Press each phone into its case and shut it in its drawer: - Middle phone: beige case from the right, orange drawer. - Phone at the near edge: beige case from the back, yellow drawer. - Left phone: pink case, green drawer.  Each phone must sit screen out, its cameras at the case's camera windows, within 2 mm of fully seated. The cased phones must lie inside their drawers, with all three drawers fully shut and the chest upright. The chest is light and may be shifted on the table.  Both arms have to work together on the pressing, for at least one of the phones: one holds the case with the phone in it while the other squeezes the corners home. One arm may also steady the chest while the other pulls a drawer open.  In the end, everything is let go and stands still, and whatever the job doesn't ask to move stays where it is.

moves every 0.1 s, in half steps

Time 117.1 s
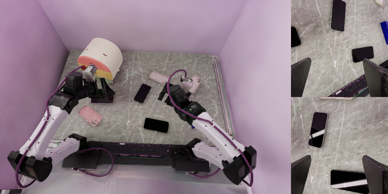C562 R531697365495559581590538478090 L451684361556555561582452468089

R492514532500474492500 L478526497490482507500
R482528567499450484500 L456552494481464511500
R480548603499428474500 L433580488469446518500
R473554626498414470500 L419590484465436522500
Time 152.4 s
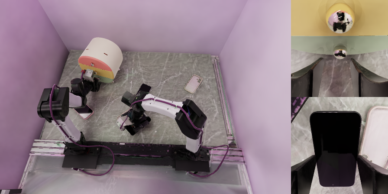C562 R487732323473592472435504576072 L419726408530530590595503468045

R507472484504504506490 L511490519504498496500
R498480498504504506490 L506492508
R498486502504504504490 L506490508
R496484502504502506490 L506490508
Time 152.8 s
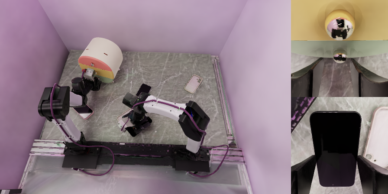C562 R488731321473592472436505576072 L420726409530530590595503468045

R494482504504502506490 L506490508
R494484504504502506490 L506490506
R494486504504502506490 L504492504
R496492504 L502494504
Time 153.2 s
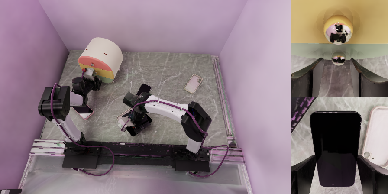C562 R487729322471592474436502577072 L420725409530529591595501468045

R496498502 L500496502
hold
R500504500
hold
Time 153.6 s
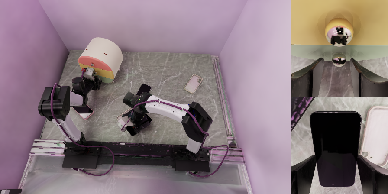C562 R487728322470592474437501577072 L420725410530528591595501469045

hold
R481510523 L500500500500500500463
R463518548500502498490 L500500500500500500463
R436530578498506496490 L500500500500500500474
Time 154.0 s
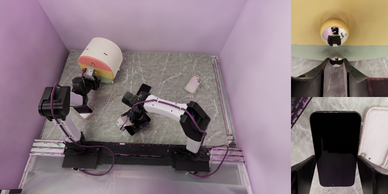C562 R484730324470592474437501577072 L421725409530528591595501468022

R419536601498508496490 L496500500500498502486
R431536598498508496490 L496502500500498502486
R449532585498506496490 L496500500500498502486
R475532553498504494490 L488500471
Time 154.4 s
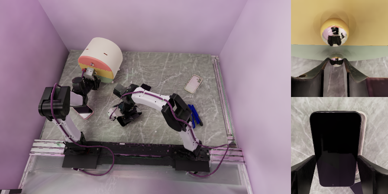C562 R471735338469592476440501580072 L421725409530528591595501468023

R488534533 L481500441502500502490
R503528516 L471502409
R505518512 L466502388
R503510512 L466502386498504502490
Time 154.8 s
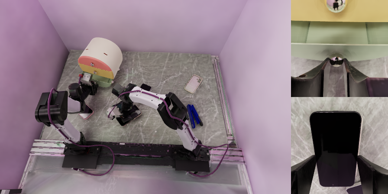C562 R471738339471592475441503581072 L418725400529527592595501469023

R503508512 L468504388
R503508512 L470504397
R503506512 L471504405498502502490
R503504510 L480502435
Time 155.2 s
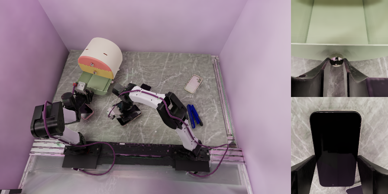C562 R471739340471592475441503581072 L413725385530528591595501469023

R502500506 L490502460
L499502480
L499504486
R502500496 L497504486
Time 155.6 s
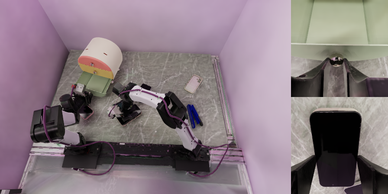C562 R471739341471592475441503580072 L412725382530528591595501469023

L497504486
L499502488
L499502490
L502502494
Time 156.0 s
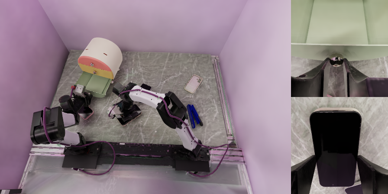C562 R471739341471592475441503580072 L412725381530529591595501469023

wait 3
R498504500
R498508502502500502490
R500514502
R500518500504500500490
R502518500
